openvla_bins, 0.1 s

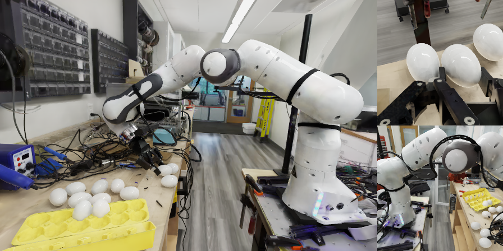R -115 185 775, 68 73 -10, -34 19 -92, 46. Camera 383, 5 -98 -21

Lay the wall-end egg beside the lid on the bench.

128 128 128 128 128 128 37
